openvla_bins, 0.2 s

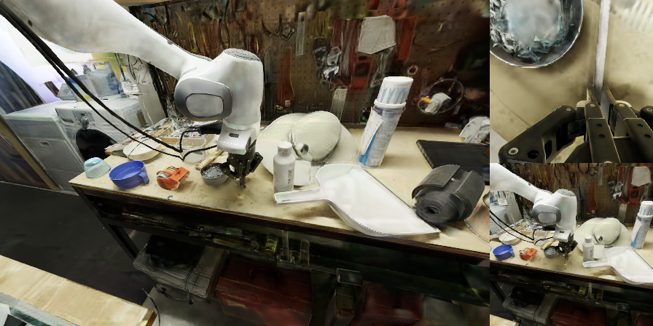R -11 54 569, -2 75 67, 88 -30 37, 10. Camera 378, -8 -82 -56

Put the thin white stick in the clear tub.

128 128 128 128 128 128 1
